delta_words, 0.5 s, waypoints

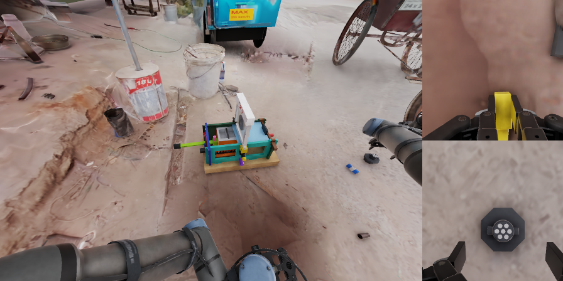R 893 662 474, 20 96 18, 69 -1 -72, 85. L 173 733 8, 28 96 6, 16 2 -99, 18. Camera 750, -2 75 66, 100 3 0

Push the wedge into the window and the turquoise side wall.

R right 0 tipaway 0 open 1 L right 4 up 43 away 5 tipaway 1 cw 1 close 18
